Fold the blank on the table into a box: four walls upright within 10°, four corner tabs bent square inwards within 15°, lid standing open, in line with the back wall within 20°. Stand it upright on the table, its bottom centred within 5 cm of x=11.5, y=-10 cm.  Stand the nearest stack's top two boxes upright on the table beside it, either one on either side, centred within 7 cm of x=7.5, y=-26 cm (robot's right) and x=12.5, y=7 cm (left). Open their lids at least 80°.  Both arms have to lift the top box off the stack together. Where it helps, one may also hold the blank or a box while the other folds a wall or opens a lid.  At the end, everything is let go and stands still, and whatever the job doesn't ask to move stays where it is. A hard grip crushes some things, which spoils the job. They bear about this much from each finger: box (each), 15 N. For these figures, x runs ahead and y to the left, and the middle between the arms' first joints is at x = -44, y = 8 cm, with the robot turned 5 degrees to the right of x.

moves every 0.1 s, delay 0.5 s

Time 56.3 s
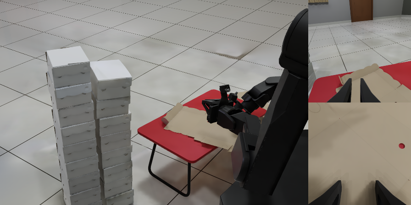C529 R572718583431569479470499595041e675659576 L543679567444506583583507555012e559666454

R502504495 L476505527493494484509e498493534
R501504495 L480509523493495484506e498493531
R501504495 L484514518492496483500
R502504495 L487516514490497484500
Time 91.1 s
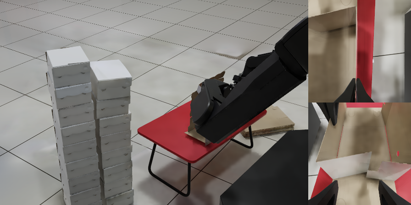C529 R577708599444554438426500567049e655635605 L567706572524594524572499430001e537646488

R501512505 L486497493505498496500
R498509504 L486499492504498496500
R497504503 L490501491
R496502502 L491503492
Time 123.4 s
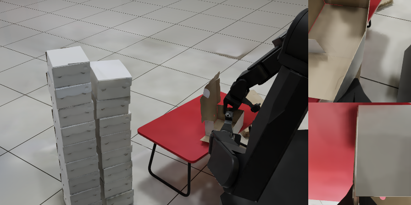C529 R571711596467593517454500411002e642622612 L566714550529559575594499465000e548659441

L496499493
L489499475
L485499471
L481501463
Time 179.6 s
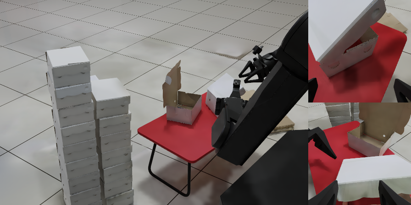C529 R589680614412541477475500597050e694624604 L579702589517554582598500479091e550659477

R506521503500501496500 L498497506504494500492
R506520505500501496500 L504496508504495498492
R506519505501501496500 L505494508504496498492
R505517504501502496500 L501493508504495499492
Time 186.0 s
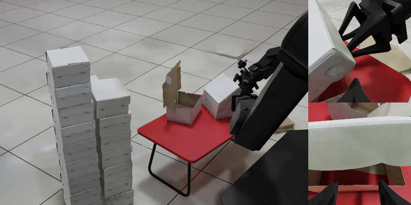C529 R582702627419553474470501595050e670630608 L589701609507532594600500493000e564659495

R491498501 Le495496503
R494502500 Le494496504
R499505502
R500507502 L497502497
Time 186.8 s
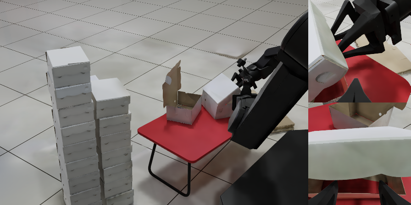C529 R579700626417548472468501595050e669630608 L589700610507532594600499492000e563658496

R503510500 L488496500
R503510500 L487496500
R503510500 L489498499
R504510500 L493499499
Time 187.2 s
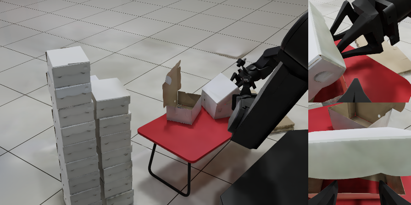C529 R579700626416547472468501595050e667630608 L589700610507532594600500493000e563658496

R504510499 L493499499
R505510499 L494499499
R505509499 L494499499
R505509499 L494498499
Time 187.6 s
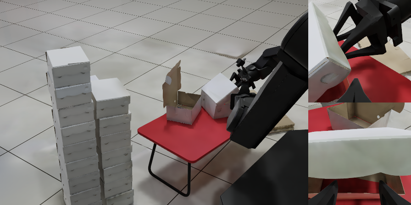C529 R578700627416546472468500595050e667630608 L587700610506532594600501493000e562657496

R505509499 L496499499
R505509499
R505509499
R505509499
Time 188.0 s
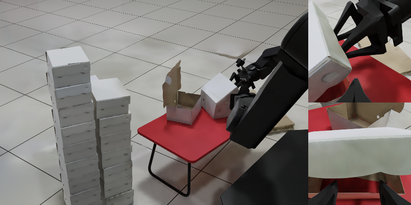C529 R578700627416546472468500595050e666630608 L587700610506532594600500494000e561657496

R505509499
R505509499
R505509499
R505508499 L496499500
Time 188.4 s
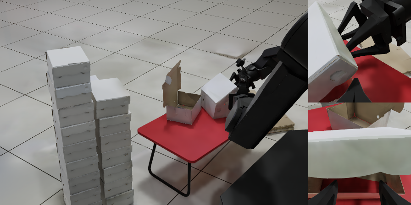C529 R578700627416546472468500595050e666630608 L586699610506532594600500494000e560657496

R505507499 L492499500
R505507499 L490493500
R505507499 L492489500
R505507499 L494482500
R505507499 L495478500
R505507499 L490474498
R505507499 L486473498
R505507499 L483473497
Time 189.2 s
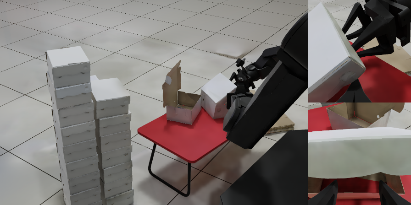C529 R578700627416547472468500595050e666630608 L583698609506533594600500494000e559657495

R505507499 L481475497
R505507499 L478477495
R505507499 L476479495
R505507499 L476482495
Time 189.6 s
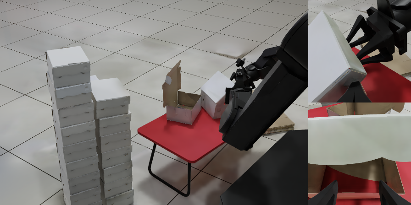C529 R578700627416547472468500595050e666630608 L581692608506533594600500493000e555656492

R504505498 L478485495
R502502499 L488491497
L489494497
L490495497
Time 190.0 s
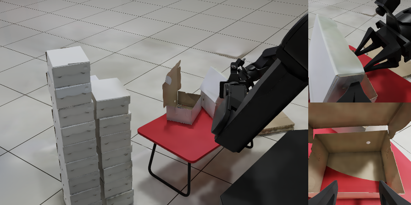C529 R578701627417548472468500595050e666630608 L574684606506533594600500494000e549655489

L489495498
L489496498
L492497499
L494497499
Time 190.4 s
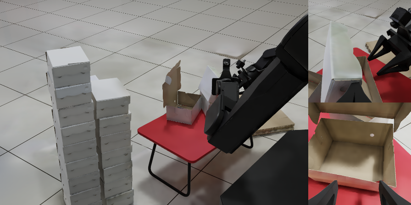C529 R579702627418549472468501595050e666631608 L567680604506532594600500494000e544653485

L497497501
L503496502
L507496503
L509495504
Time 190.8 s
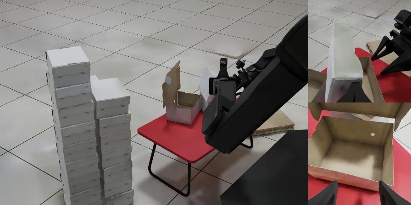C529 R579702627418549472468501595050e666631608 L564678603506532594600500494000e542652484

L509497503
L509497503
L509497503
L508498503
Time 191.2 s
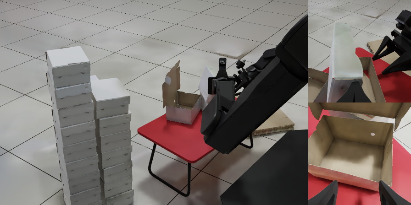C529 R579702627418549472468501595050e667631608 L563678603505533594600500494000e542652484

L509498503
L508498503
L506498503
L502499501
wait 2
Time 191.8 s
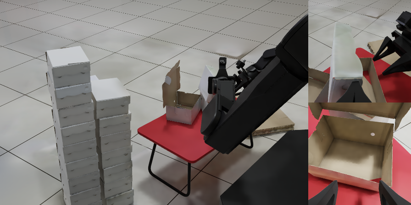C529 R579702627418549472468501595050e667631608 L563678603505533594600500495000e542652484

R506499501 L501501495
R512498501 L501502491
R511498501 L500503487
R507497503 L498508484
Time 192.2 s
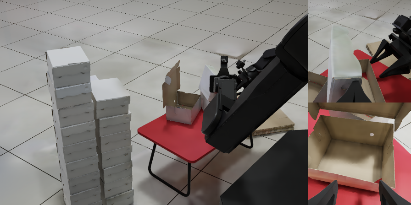C529 R579702627418549472468501595050e667631608 L565677604506532595600500494000e543652484

R503488503501506500495 L494511481
R503481503501512499495 L493511481
R508476499501513500492 L498517476499499500513
R506475499502513500492 L501524470498499500513
R500479495501505502492 L501524475497499500512
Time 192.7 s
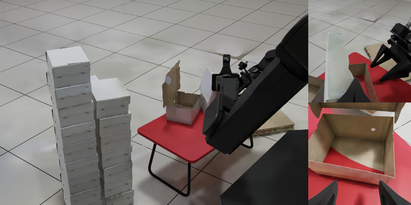C529 R582704626418551472468501595050e670631607 L567674603507530595600500493000e543653483

R496485494501499503492 L502526485495500501518
R497493501501499501494 L503524495495500501517
R498493502 L504527496495500501510
R498493503 L500522498496500501500
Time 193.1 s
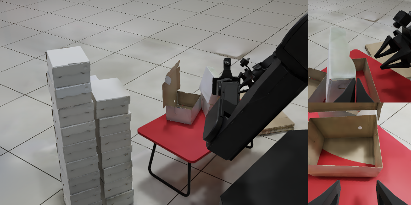C529 R585700629417554489487501599041e679632605 L567677597506530595600500494006e543654479

R498494503 L503518500496500501516
R499495503 L503518501496500500516
R500497502 L505518501496500500509
R500497502 L503517500496500500500
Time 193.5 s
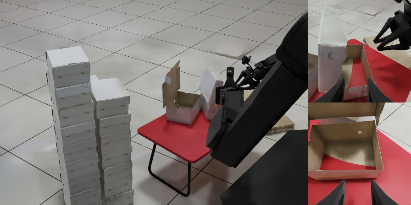C529 R585697627416553491490501599031e684632603 L569684592506533594600499494028e545657475

R499498501 L503515500496500500500
L502515500496500500500
L503514500497500500500
L502514500497500501500
